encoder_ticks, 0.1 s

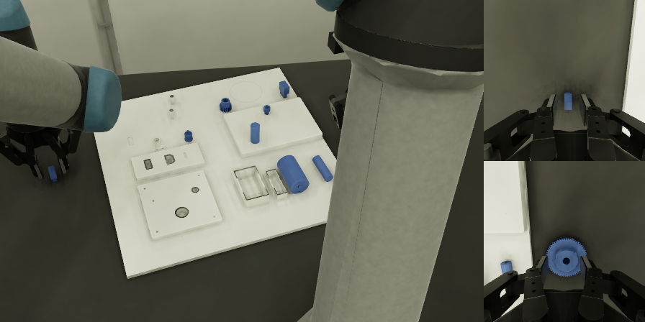R joints -202 -71 116 -135 -90 -30, 523 -317 48, -1 0 -100, 15 -99 0, 41. L joints -199 -67 113 -136 -90 -27, 550 205 32, 0 0 -100, 15 -99 0, 29. Camera -126 4 716, 67 -12 -73, -17 -98 0
-246,1236,3373,516,1021,1705,41,-214,1281,3339,499,1026,1735,29

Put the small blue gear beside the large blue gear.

-189,1229,3311,582,1021,1761,41,-214,1281,3339,499,1026,1735,29
